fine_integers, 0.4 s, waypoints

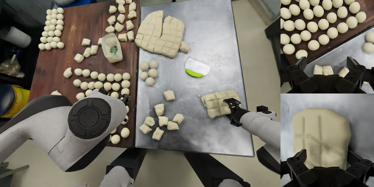R 444 -322 23, 45 12 -89, -86 -23 -46, 85. L 401 232 266, 11 19 -98, 87 -49 0, 85. Camera 368 54 763, 21 18 -96, 4 -98 -17
44366,-32229,2292,-21654,16611,-4021,8497,40052,23213,26588,-26109,-15190,-2836,8458

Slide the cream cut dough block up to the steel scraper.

45574,-31967,3865,-21538,16441,-4189,8489,40062,23195,26631,-26216,-15185,-2704,8477
